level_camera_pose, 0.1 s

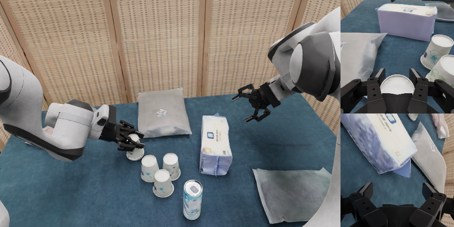R 258 655 751, -73 68 8, -50 -62 61, 85. L -135 693 635, 83 54 12, 15 -1 -99, 44. Camera 771, -2 66 75, 100 3 0
R565664438427568508450438561085 L466673409583554512515499401044

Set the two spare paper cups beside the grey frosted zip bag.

R565667439427568507448439560085 L465675409581557510511500401044
